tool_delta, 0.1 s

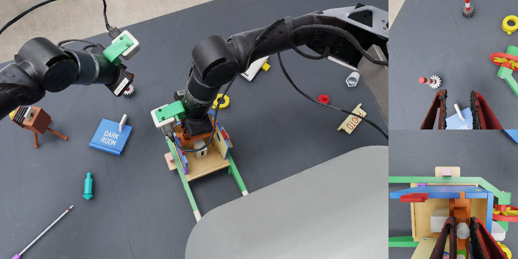R -16 592 268, -25 96 -9, -36 0 93, 11. L -160 536 383, 30 80 52, 68 20 -70, 21. Camera 783, 0 91 41, 100 0 0

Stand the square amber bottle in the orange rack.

R499500505500499501489 L500500500500500500501
